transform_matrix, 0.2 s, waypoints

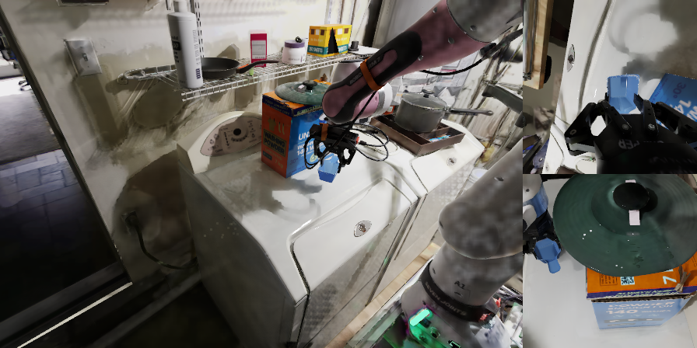R 444 -98 78, -1 0 -100, 92 38 -1, 59. Camera 1 537 564, 65 -49 -58, -59 -80 2
matrix: -0.381 0.925 -0.012 0.444 0.925 0.381 -0.002 -0.098 0.003 -0.012 -1.000 0.078; gripper: 0.059

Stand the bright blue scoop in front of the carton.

matrix: -0.377 0.926 0.001 0.444 0.926 0.377 0.003 -0.054 0.003 0.002 -1.000 0.072; gripper: 0.019
